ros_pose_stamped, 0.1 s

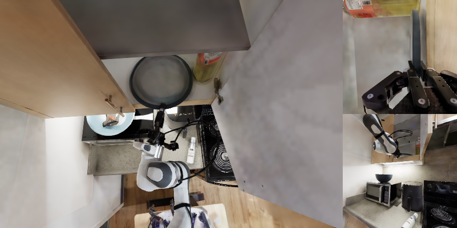R 716 -4 674, 94 -34 10, 11 -1 -99, 15. Camera 475 -10 1351, 29 -4 -96, -14 -99 0
pose: {position: {x: 0.7165, y: -0.0037, z: 0.6740}, orientation: {x: -0.378, y: 0.553, z: -0.603, w: 0.434}}
gripper: {position: 0.0148}

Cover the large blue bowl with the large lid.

pose: {position: {x: 0.7119, y: -0.0048, z: 0.6781}, orientation: {x: -0.373, y: 0.553, z: -0.604, w: 0.437}}
gripper: {position: 0.0000}
